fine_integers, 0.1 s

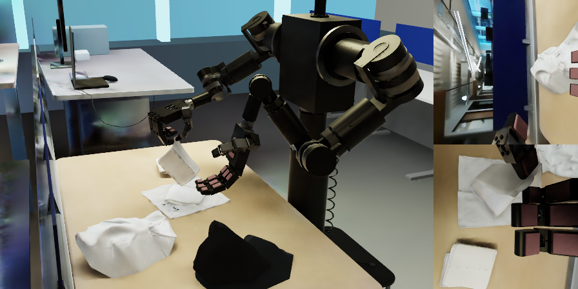R 536 -236 240, 31 82 -48, 70 -54 -47, 0, tips -16 94 159, -29 112 141, -29 102 91, -27 123 69. L 533 238 341, 56 74 -36, -47 65 60, 113, tips -31 -93 164, 44 -213 209, 40 -239 184, 37 -257 151. Camera 1034 1673 948, -32 -88 -34, -94 34 0
53646,-23642,24047,-20728,-6888,-8064,0,-1644,9360,15887,-2915,11184,14135,-2852,10187,9095,-2680,12279,6887,53252,23751,34149,-2389,20857,10392,11309,-3118,-9261,16365,4413,-21335,20904,3978,-23945,18374,3740,-25688,15134

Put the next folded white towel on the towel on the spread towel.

51654,-17204,24408,-20610,-7098,-8050,0,-1691,9368,15865,-2972,11188,14142,-2839,10224,9127,-2680,12280,6888,53248,23738,34135,-2392,20863,10391,11283,-3058,-9287,16361,4461,-21355,20915,3953,-23937,18370,3731,-25683,15132
